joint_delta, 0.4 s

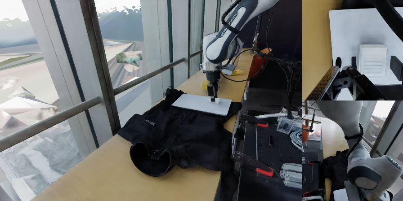R joints -28 33 3 -114 -6 142 -22, 515 -252 46, -13 0 -99, -2 100 1, 58. Camera 338 575 418, 55 -72 -41, -81 -57 -9

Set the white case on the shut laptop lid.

R499480502495502485498506
